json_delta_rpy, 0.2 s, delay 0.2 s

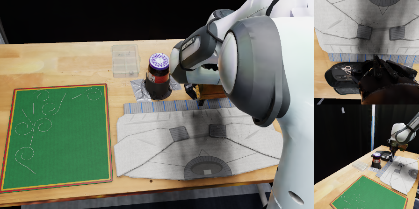R 575 -22 45, 0 0 -100, -8 100 0, 1. Camera -8 214 856, 57 -10 -81, -6 -100 8

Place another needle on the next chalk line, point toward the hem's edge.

{"arm": {"position": {"x": 2.7, "y": 0.0, "z": -5.0}}}
